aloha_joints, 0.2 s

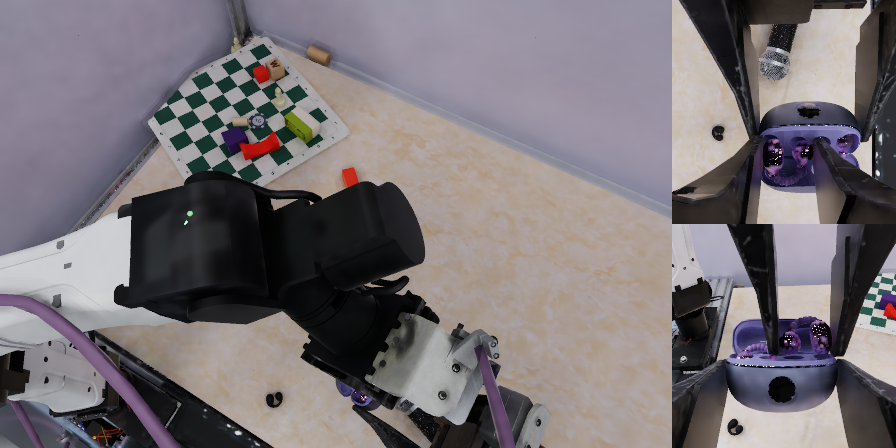R joints 28 62 26 52 -58 13, 191 -37 279, 4 99 14, 100 -4 -2, 65. L joints -49 96 109 -69 27 34, 206 -23 299, -3 -68 -73, -100 4 1, 29. Camera 142 -5 753, 35 19 -92, 49 -87 1
[-0.861, 1.671, 1.908, -1.197, 0.476, 0.595, 0.33, 0.497, 1.083, 0.457, 0.905, -1.012, 0.225, 0.74]

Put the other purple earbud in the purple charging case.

[-0.854, 1.692, 1.929, -1.211, 0.497, 0.612, 0.00, 0.497, 1.083, 0.457, 0.905, -1.012, 0.225, 0.27]
